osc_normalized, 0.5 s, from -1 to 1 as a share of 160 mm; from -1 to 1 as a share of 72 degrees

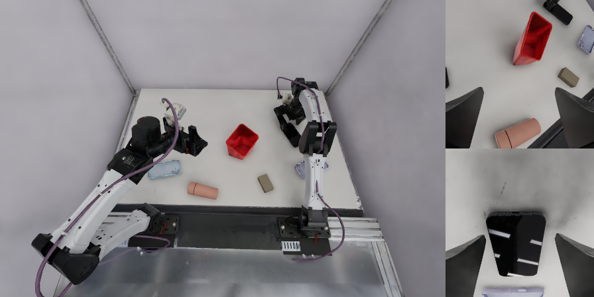R 500 -314 27, 13 6 -99, 40 -92 -1, 90. L 256 125 268, 70 -61 -38, -53 -79 31, 90. Camera -114 16 848, 49 2 -87, 2 -100 -1

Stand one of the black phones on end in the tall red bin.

[0.016, 0.005, -0.045, 0.000, 0.000, 0.000, -1.00, 0.000, 0.000, 0.000, 0.000, 0.000, 0.000, -1.00]
